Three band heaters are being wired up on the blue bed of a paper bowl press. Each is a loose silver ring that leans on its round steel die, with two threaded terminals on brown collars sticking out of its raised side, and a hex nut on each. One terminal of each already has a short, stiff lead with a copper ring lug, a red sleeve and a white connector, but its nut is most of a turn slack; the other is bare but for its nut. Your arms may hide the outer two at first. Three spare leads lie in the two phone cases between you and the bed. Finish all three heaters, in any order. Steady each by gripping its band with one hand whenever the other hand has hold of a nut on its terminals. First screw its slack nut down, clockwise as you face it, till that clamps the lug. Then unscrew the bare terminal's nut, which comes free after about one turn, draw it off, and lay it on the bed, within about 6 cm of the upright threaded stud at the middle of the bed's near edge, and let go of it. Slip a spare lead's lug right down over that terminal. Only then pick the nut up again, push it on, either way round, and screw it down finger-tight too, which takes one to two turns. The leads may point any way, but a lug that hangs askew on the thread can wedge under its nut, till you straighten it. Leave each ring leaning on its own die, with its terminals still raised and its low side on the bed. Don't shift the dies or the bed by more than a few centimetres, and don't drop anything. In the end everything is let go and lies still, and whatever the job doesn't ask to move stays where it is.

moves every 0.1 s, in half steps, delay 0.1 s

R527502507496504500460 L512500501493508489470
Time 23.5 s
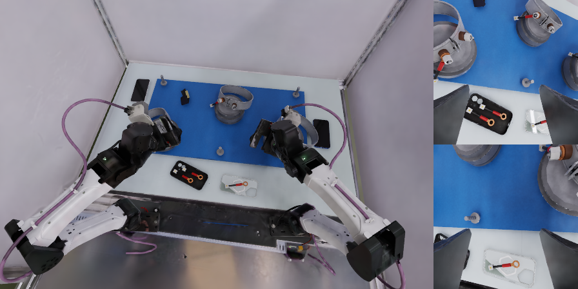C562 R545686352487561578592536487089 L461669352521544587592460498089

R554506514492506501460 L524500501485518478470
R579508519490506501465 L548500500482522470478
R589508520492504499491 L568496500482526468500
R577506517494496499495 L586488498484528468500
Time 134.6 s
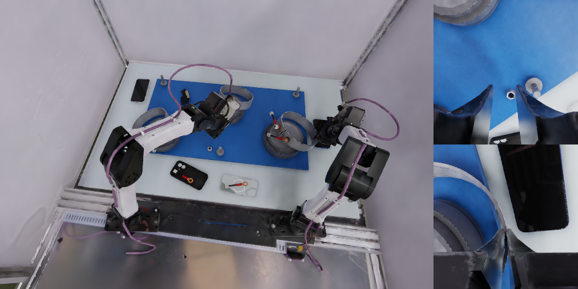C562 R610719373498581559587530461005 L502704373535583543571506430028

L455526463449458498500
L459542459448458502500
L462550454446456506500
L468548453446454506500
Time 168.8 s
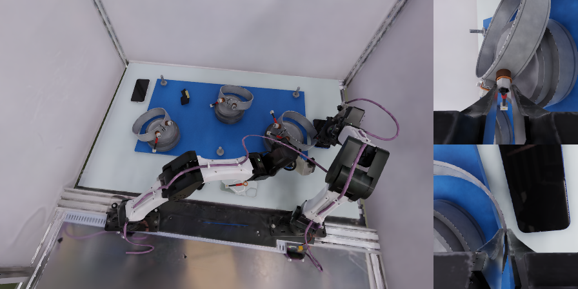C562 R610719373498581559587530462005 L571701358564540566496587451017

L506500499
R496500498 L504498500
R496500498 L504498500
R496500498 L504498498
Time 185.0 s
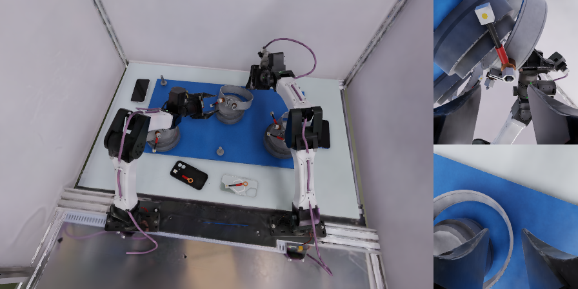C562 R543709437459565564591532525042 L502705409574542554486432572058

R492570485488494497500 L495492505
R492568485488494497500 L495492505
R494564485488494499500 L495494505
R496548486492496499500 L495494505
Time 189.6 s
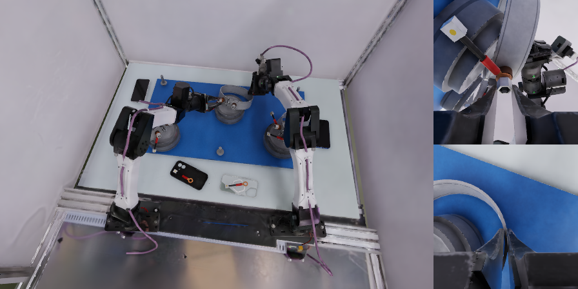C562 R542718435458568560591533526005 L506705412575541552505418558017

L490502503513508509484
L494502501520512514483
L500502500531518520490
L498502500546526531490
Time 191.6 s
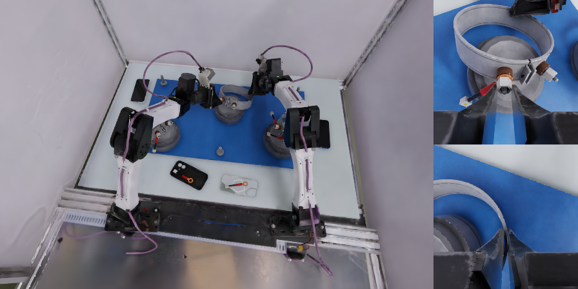C562 R543718436459568561591532525005 L507705413576541551563474427017

R496500497 L497488494579536553490
L495488493579536553490
L495488493579536551490
L495488493577538551490
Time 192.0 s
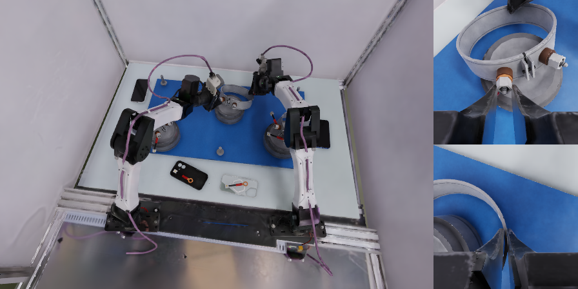C562 R543718436459568561591532525005 L507705413575541552551515415017

L495488493577538551490
L497488490577538551490
L497488490579538551490
L497488490577538551490
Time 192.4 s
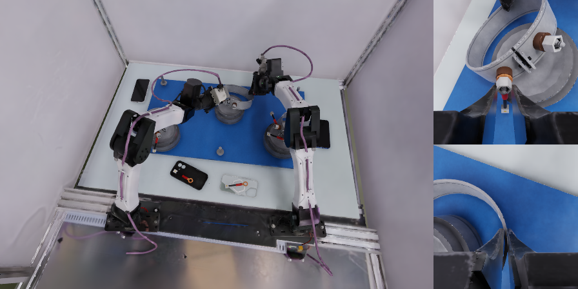C562 R543718436459568561591532525005 L507705413575541552528553420017

L499488488575538551490
L499488488575538551490
L498488486575538551490
L498490486575538551490
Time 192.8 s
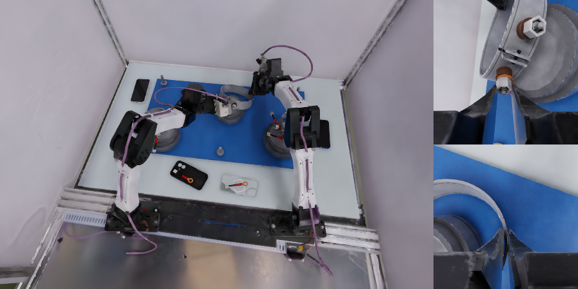C562 R543718436459568561591532525005 L507705413575541553499580440017

L498490486574540549490
L498490486574540549490
L500490484572540550490
L496494484566534544490
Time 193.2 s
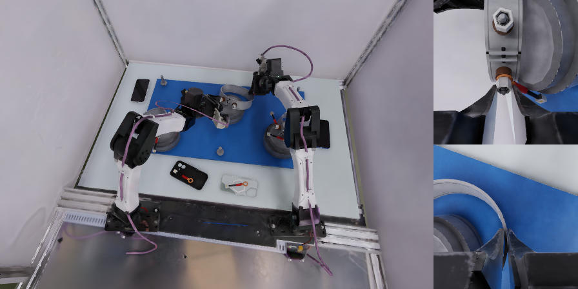C562 R543718435459569560591533525005 L507705413575541553471591471017

L492498487559530539490
L492498487542522527490
L495498489526514517490
L497500488515510510490
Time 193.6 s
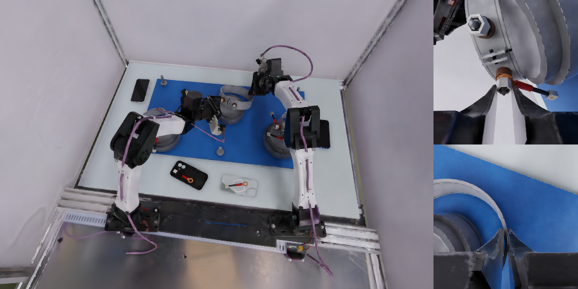C562 R543718435458569560591533526005 L507705412574540553455589495017

L497498488509508505490
L497500488506506503490
R502500504 L497500488504506502490
R502500504 L497500490
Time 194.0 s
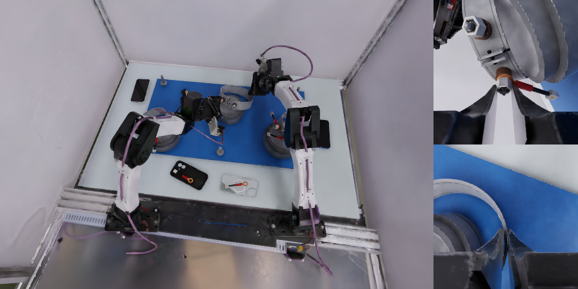C562 R543718435458569559591533526005 L507705412574540553453588499017

R502500504 L499498490
R502500504 L499498492
R503500506 L499498492
R505500505 L499498494
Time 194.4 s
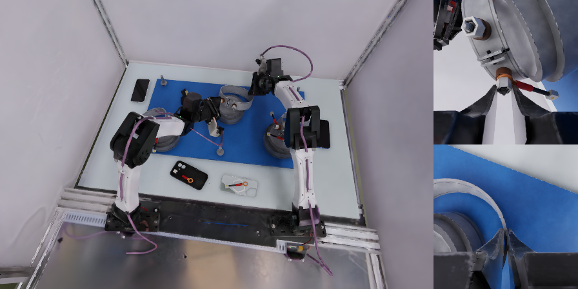C562 R542718435457569559590533527005 L506705412575540553453588501017

R505500505 L501498494
R505500507 L502498496
R503500508
R505500507
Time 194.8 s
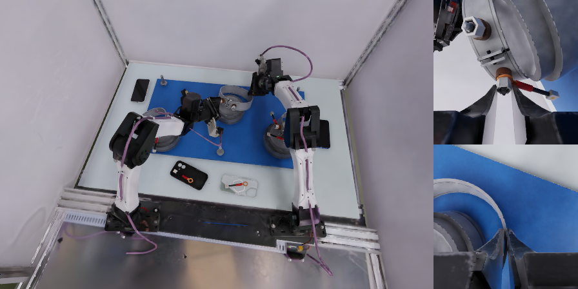C562 R542718434457569558590534527005 L506705411575540553453588501017

R505500507
R503500508
R503500508
R503498508
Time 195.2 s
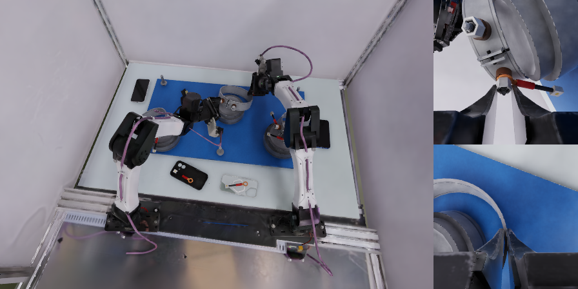C562 R542718434457569558590534527005 L506705411575540552453588500017

R503498508
R503498506
R503498506
R503498506 L502498500500500500540
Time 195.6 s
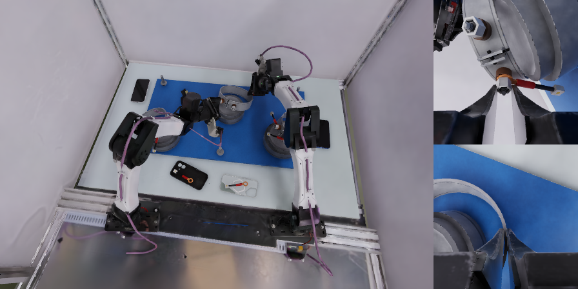C562 R542718434457569558590534527005 L506705411575540552453588500019

R503498506 L502498500502500500540
R503498506 L500498500502500500538
R501498506 L493494507
R501498506 L488492503498492496500
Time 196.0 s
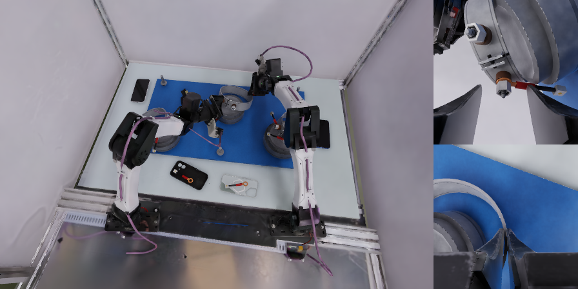C562 R542718434457569558590534526005 L507706410577541550453588499058

R501498506 L486490500493488493500
R501498506 L481484494482482484500
R501498506 L477482493471478477500
R501498506 L480486498443464459500
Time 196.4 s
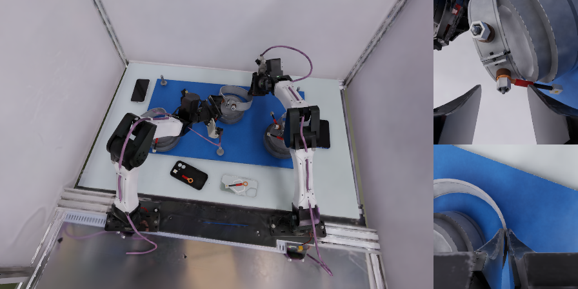C562 R542718434458569559591534526005 L505704408577540550459591491058

R501498506 L486492504419452443500
R501498506 L491500509397442430500
R501498506 L495498513388438423500
R501498506 L498490516384434419500
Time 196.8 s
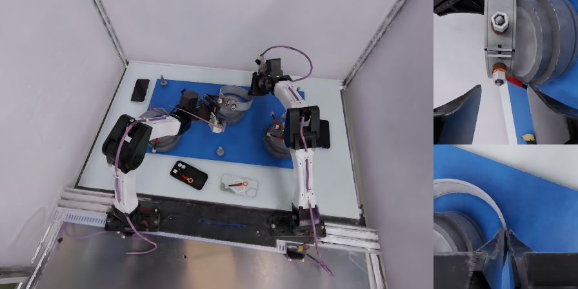C562 R542718434458569559591534526005 L504704406576541550490584447058

R501498506 L496490517381432418500
R501498506 L492494515379432416500
R498498504 L490500515377432416500
R498498504 L492506515375432416500
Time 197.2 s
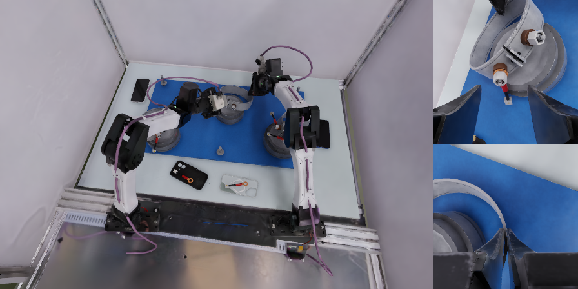C562 R542718434458569559591534526005 L504701407576540551537539415058

R498498504 L496510515375434416500
R500498504 L500518516373434417500
R500498504 L500528516373436417500
R500498504 L500534516371436417500
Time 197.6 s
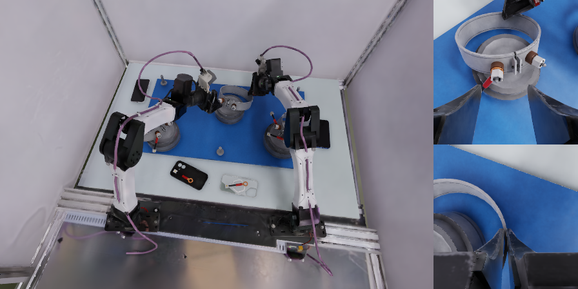C562 R542718434458569559591533525005 L504698407577539551563470428058

L498528516373434417500
R496502497 L500518520375434416500
R493504491494496503496 L501512524377434416500
R493504491494496503496 L496518531399444430500
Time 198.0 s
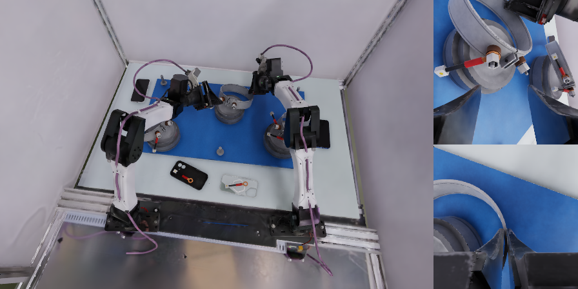C562 R543717436460568562591531525005 L503699406576541550555418484058

R495504491494496503496 L488526536421454445500
R495506489494496503496 L488532534438464457500
R492508487492496503496 L492534531447468464500
R492508487492496503496 L501536526458472471500
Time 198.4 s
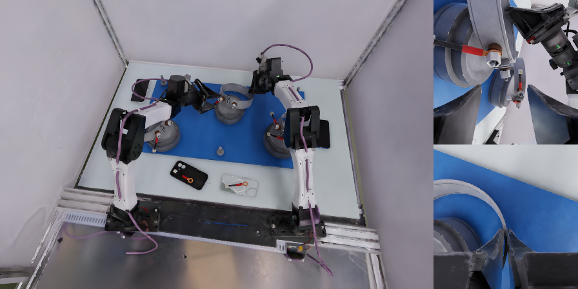C562 R543716437460568562592531525005 L503699409577540550530409528058

R492508487492496503496 L507540523465478476500
R495510489493496505496 L511540523472480481500
R495510489495498505496 L511542523480484488500
R493510491495498505496 L513540523487488493500
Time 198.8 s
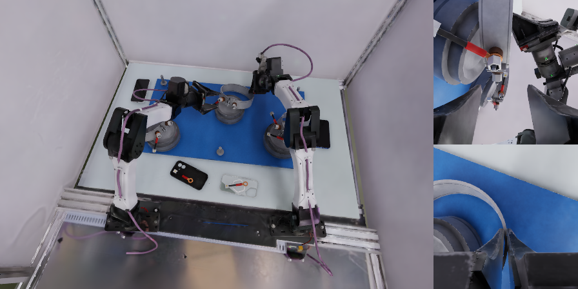C562 R543716436460568561592531526005 L503700410577540550518411543058

R495508491495498505496 L509538525494490497500
R495508493 L511536525500492500500
R495506495 L509530525504494502500
R500506496 L507524525506494503500
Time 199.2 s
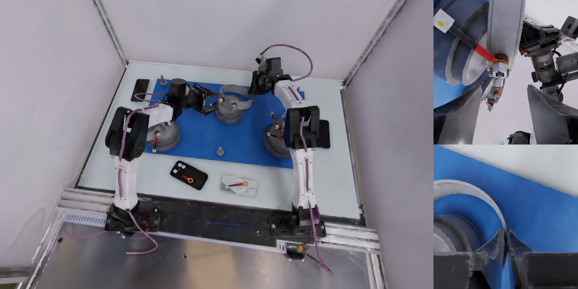C562 R542717435458568560591532526005 L504702410577541549516414548058

R502504498 L505520526508494503500
L505520528508494503500
L505520528508494503500
L503518524506494503500
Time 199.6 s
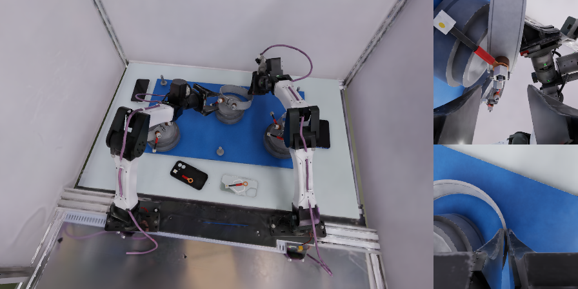C562 R542717435458568560591533526005 L505703411577541550515413547058

L500510516506496503500
L499500510
L501492506
L500494504
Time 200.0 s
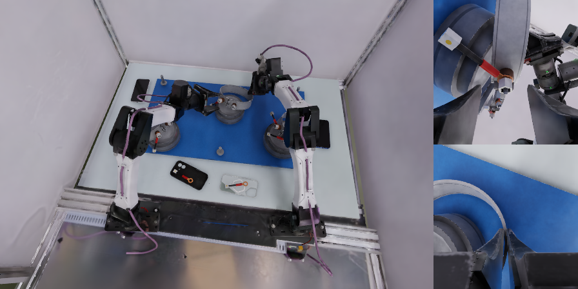C562 R542717435458569559591533526005 L505705413575540552515412546058

hold
hold
L500504496
L500504496
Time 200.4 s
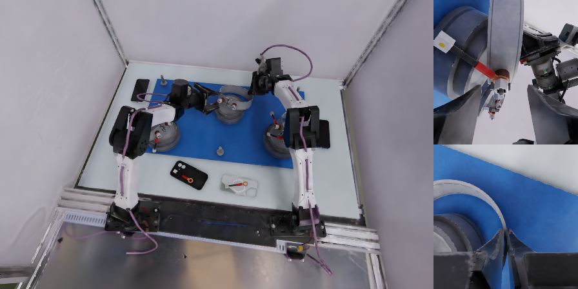C562 R542717435458569559591533526005 L505704413575540553516412545058

L500504496
L500504496
hold
L500502498
L500502498
hold
L500504496487496491460
L500506496476490485460
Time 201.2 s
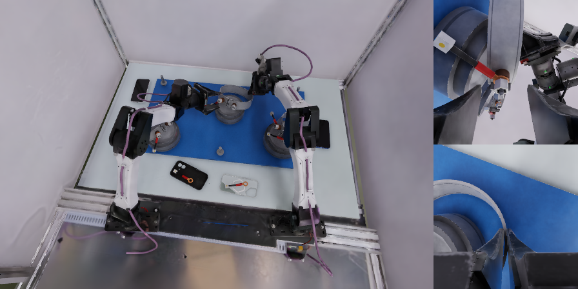C562 R542717435458569559591533526005 L505704413575540553516412545048

L500506496476490485460
L500504496482492488480
L500502496489496491485
L500502496493498495486
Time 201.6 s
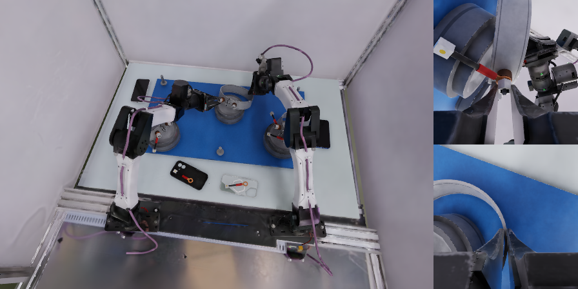C562 R543717435458569560591534525005 L505705413575541552510415552015

L496502498506504503486
L494502501520510514490
L494500501537518526490
L496498500553526536490
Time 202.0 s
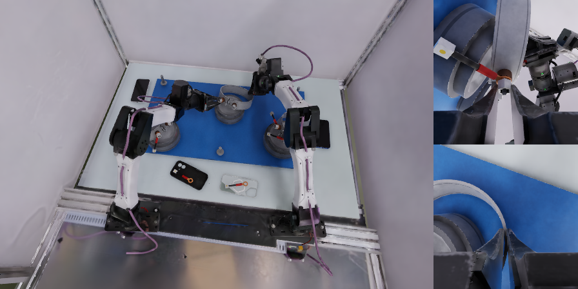C562 R543718435458569559591534525005 L505705413575540552514413547015

L498498500564532545490
L498496500568534548490
L496496500569536552490
L494498501571534554490
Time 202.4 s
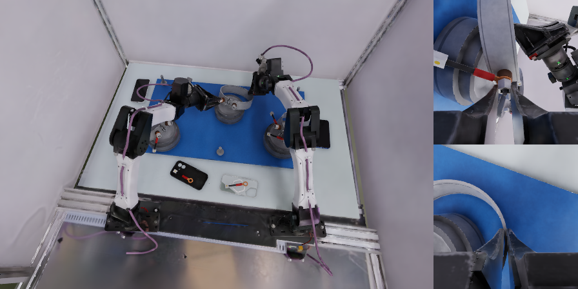C562 R543718435458569559591534525005 L505704413576538552536408516015

L494498499571534556490
L494498499571534556490
L494498497571534558490
L492498497571532558490
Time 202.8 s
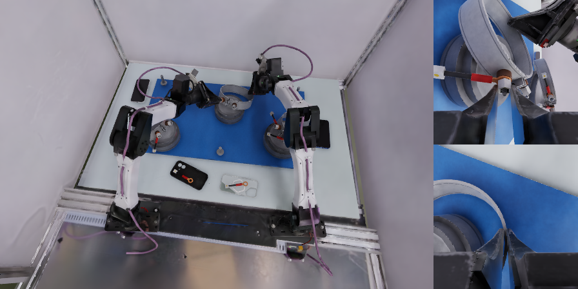C562 R543717436458568560591533526005 L506704414577537552554419479015

R498502496 L492498497571532558490
R498502496 L492498497574534560490
R500502496 L492498497576534561490
L492498497578536563490
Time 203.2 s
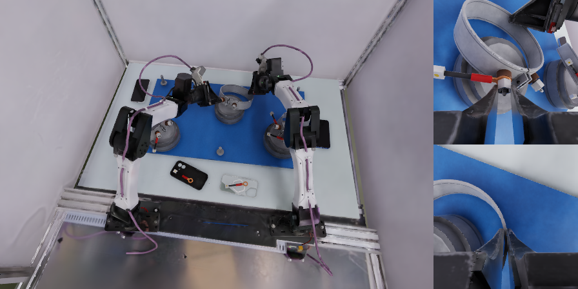C562 R543717436458568560591533526005 L506704413577538552563442449015

L490498497580536563490
L490498497582538563490
L490498497582538565490
L490500497584538564490
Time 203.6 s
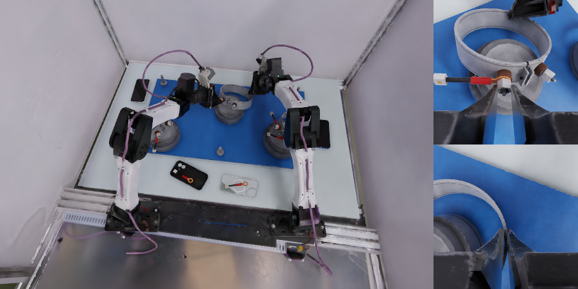C562 R543717436458568560591533526005 L507704413577538551562477425017

L488500497584538564490
L488498497584538562490
L488498499584536560490
L488496499582536559490
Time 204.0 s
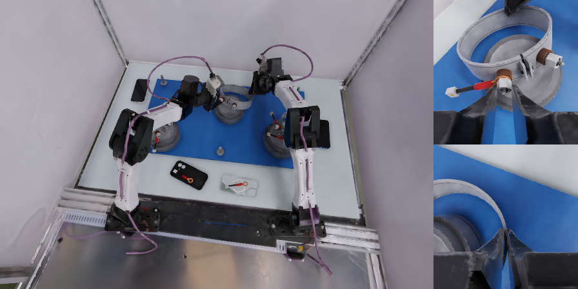C562 R543717436458568560591533526005 L507704412576539551547520414018

L488496499580534559490
L488494499577534557490
L491494495564528549490
L495494491553524540490
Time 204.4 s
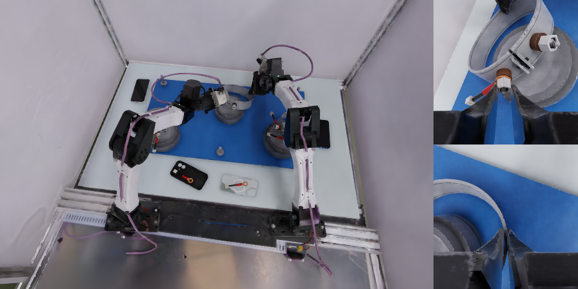C562 R543717436459568560591533525005 L507705412576539552525556421016

L499494488546520535490
L500494486538516528490
L501494488527512521490
L499494488518510516490
